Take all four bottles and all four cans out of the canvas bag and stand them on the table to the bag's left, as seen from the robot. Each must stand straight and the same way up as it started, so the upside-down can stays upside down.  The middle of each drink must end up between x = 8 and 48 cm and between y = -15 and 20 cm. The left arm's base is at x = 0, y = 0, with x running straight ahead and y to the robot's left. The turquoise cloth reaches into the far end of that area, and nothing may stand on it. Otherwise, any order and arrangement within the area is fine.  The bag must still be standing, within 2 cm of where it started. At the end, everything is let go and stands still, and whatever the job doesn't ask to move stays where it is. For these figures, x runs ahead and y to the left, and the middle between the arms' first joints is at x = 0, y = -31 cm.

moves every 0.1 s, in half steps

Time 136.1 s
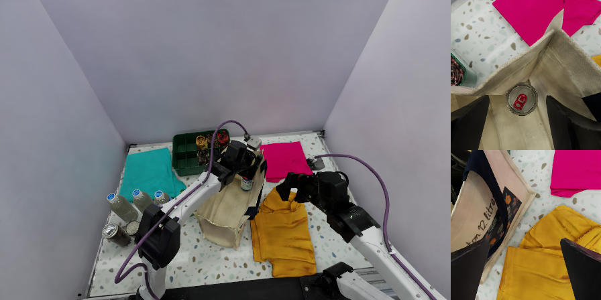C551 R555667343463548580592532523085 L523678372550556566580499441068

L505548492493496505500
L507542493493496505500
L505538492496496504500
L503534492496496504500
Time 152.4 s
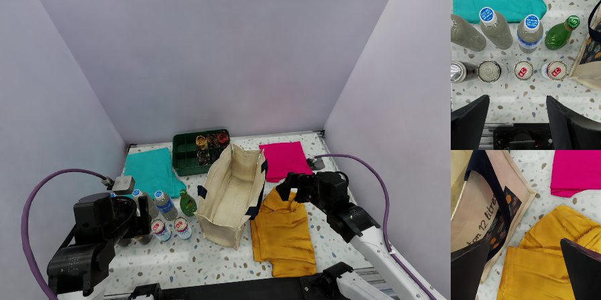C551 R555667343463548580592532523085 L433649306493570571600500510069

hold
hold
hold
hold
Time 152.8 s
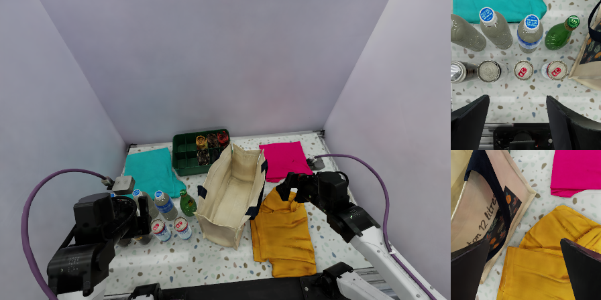C551 R555667343463548580592532523085 L433649306493570571600500510069

hold
hold
hold
hold
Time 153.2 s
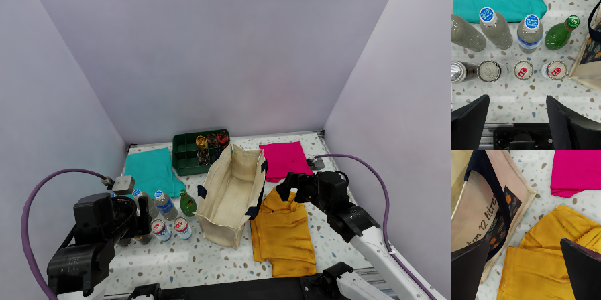C551 R555667343463548580592532523085 L433649306493570571600500510069

hold
hold
hold
hold
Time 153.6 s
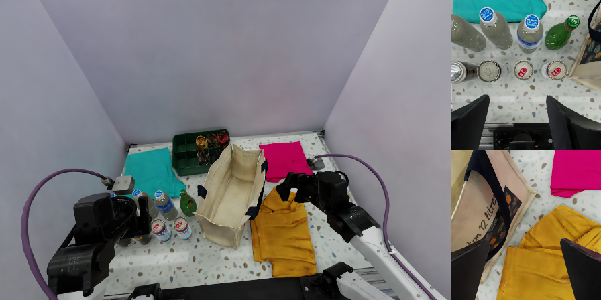C551 R555667343463548580592532523085 L433649306493570571600500510069

done
